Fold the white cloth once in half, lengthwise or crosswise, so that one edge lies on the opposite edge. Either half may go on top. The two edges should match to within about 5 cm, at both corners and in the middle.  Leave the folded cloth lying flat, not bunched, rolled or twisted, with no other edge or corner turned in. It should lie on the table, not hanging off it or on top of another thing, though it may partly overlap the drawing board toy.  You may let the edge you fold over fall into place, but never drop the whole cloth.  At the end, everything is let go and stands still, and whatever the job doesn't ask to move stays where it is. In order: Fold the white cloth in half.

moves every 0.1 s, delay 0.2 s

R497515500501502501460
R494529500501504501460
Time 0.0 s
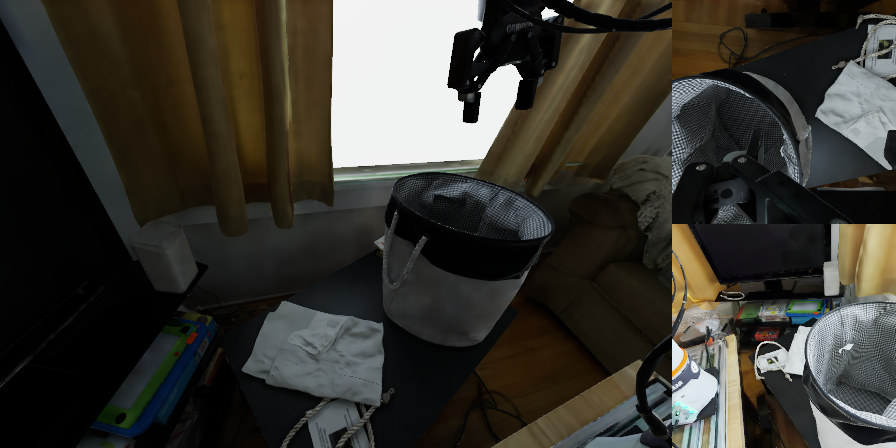C537 R556524338521597487407516466089e605453244

R491543500502506502460
R488551498502508502469
R487553497502508503479
R487552496502508503489
R488551496503509504500
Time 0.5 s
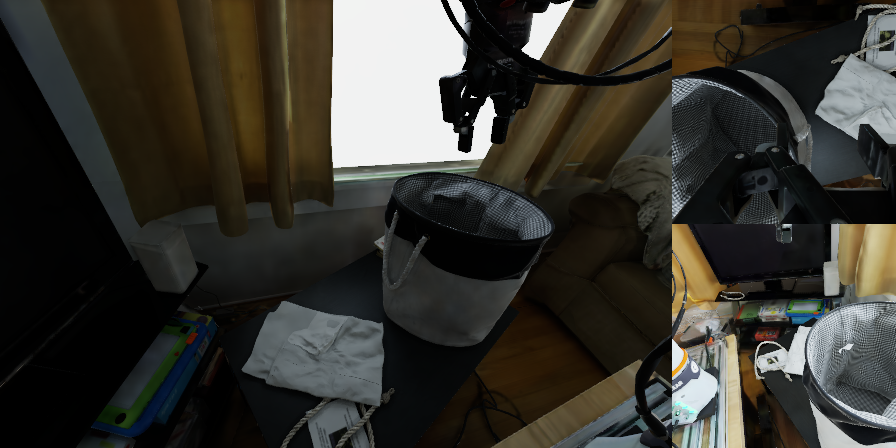C537 R553537339520597488406516471046e604452245

R488550496503509504500
R488550496503509504500
R488549496502509503500
R489550497502509503500
R489550497502509503500
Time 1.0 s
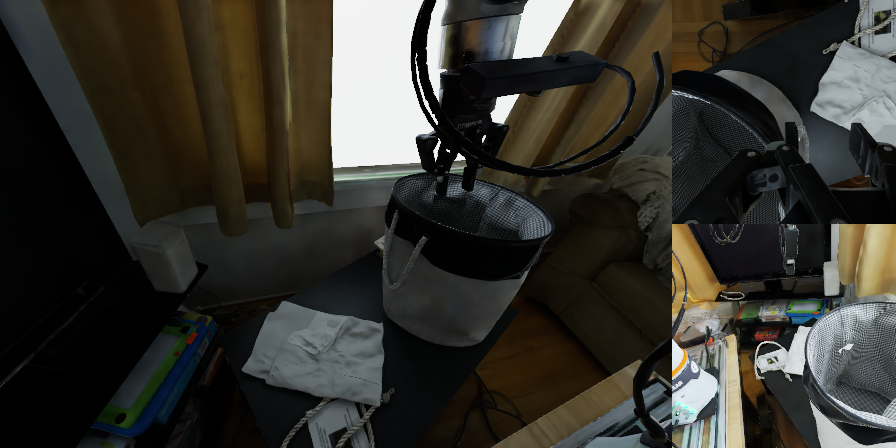C537 R550556338516598490403514480044e602452249

R489550498502509504500
R490550498502509504500
R491550498502509504500
R493535498502507503500
R494535498501507502500
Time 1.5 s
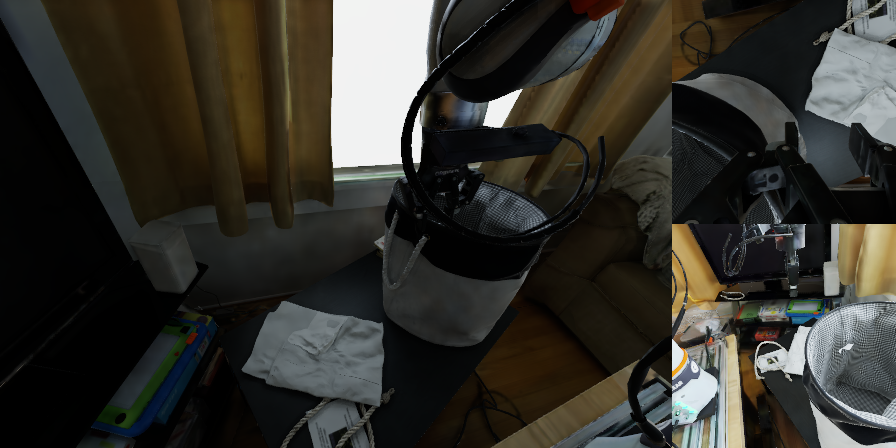C537 R546574339512599491401511489044e599452255

R494537499502507502500
R494544500502508503500
R495549500502508502500
R497552501502508502500
R498551502502507501500
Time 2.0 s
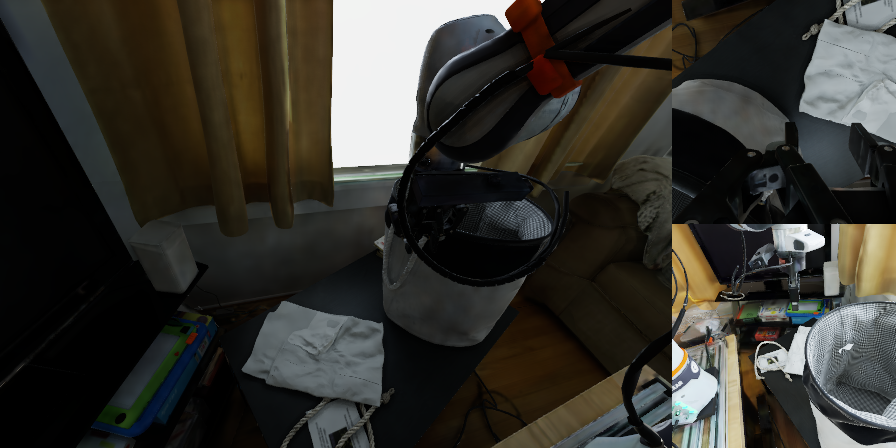C537 R544589338508599492400508496044e595453265

R499551503502506501500
R499551503502505501500
R499549504502504501500
R499550504502504501500
R500551505502505500500
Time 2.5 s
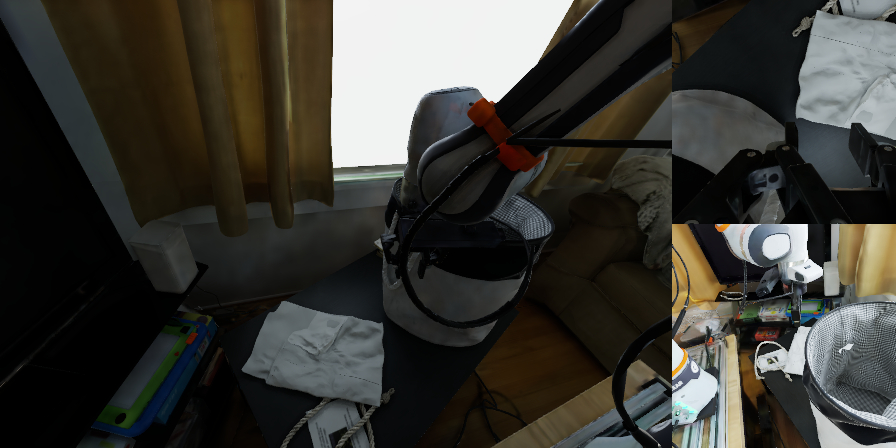C537 R542607338505600494400506503044e589457279

R501550505501505500500
R500550505501504500500
R498550507501504501500
R498550507502504501500
R499551508502504500500
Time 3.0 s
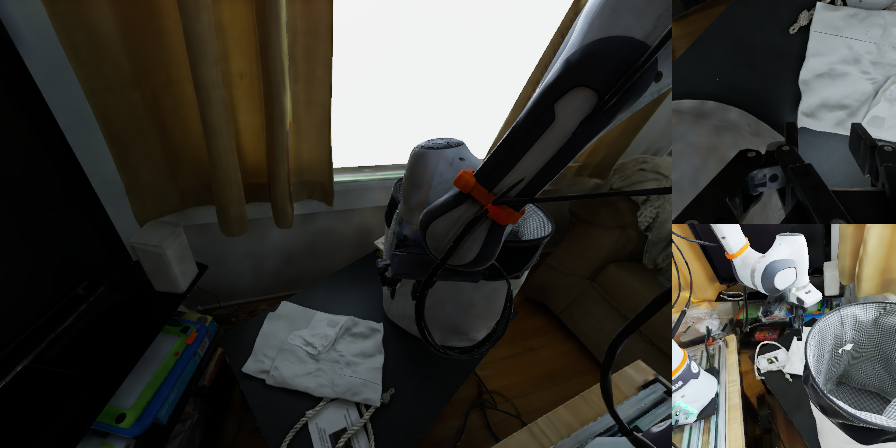C537 R543625339504600495400504507044e583465294

R499552507502504500500
R499551508501503500500
R500551508501503500500
R501552509502503500500
R502551509502503500500
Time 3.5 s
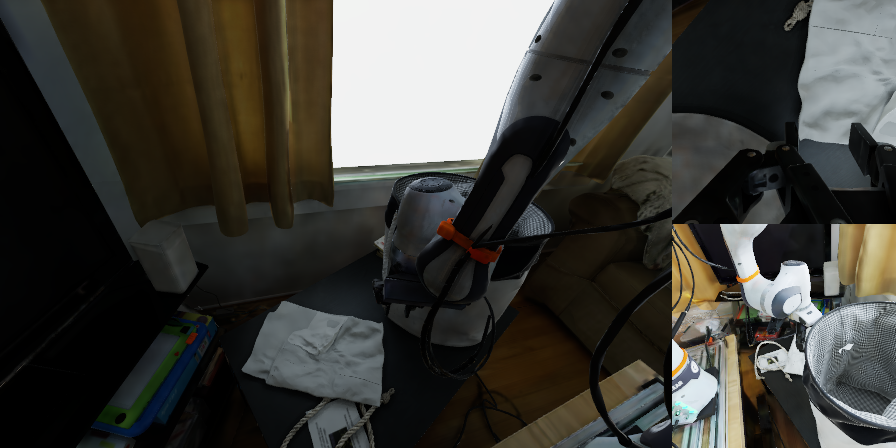C537 R543642340502600495401503512044e575477306

R502552508502503500500
R502553508502503500500
R502552509502503500500
R502553509502504500500
R502552509502504500500
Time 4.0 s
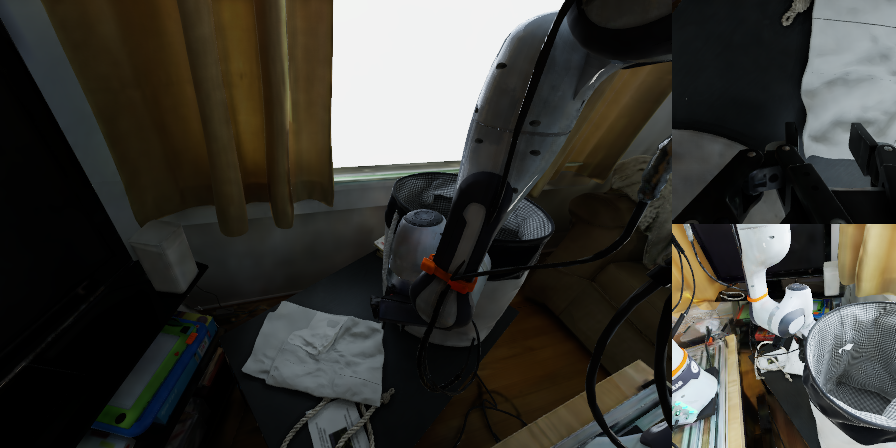C537 R544660341501600496401502515044e567492315

R502549509502504500500
R501538508502503500500
R501532507502503500500
R501527507502503500500
R501524507502503500500
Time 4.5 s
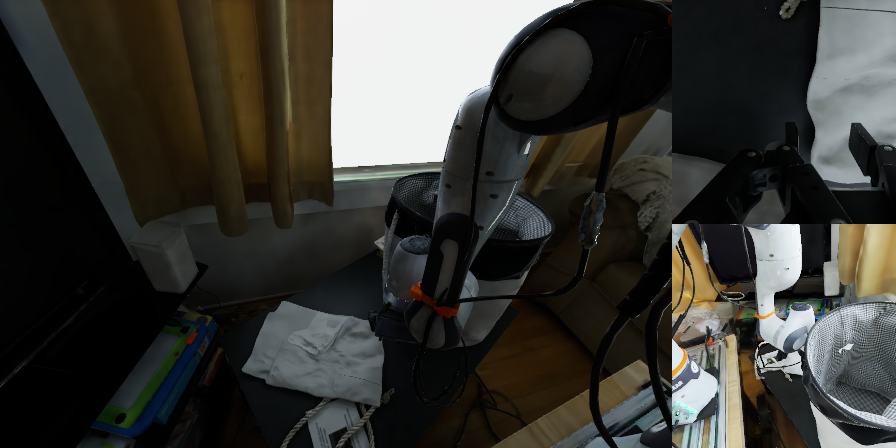C537 R545676342500600497402501518044e562507320

R502521506502503500500
R502519505502503499500
R503516504502503499500
R502514504502502499500
R502512504
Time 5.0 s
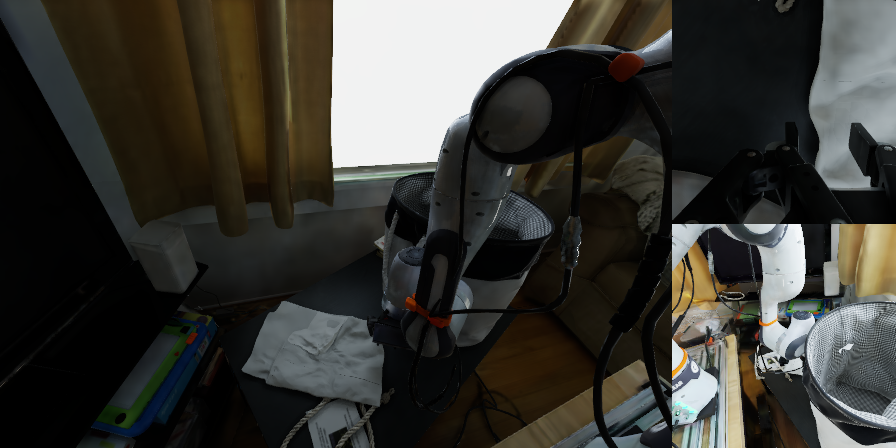C537 R545683343499600498402500519044e561515322

R503512504
R503511504502502499500
R503508504502502499500
R503505503
R502503503
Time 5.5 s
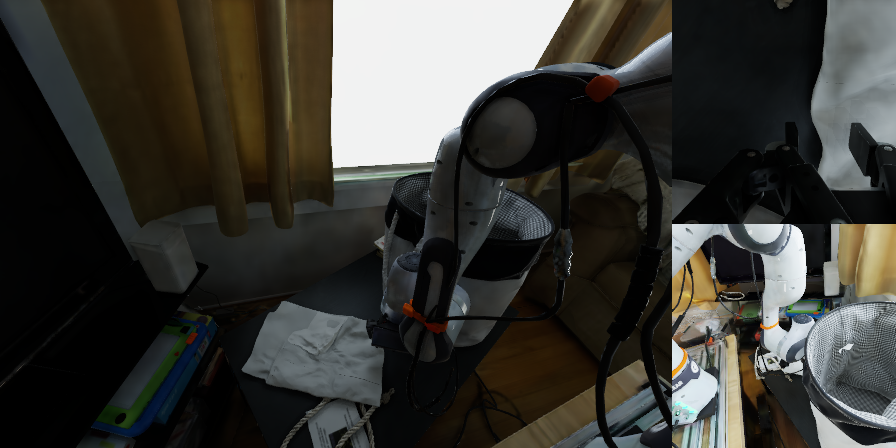C537 R545687344499600498402500519044e560518323

R502501503
R503501503
R503501502
R503501501
hold
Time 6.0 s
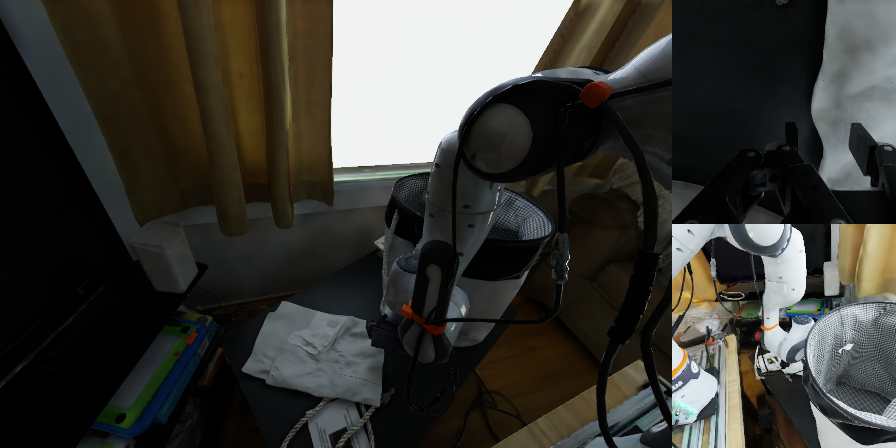C537 R545687344500600499402500520044e560519322

hold
hold
hold
R499508500
R498515500
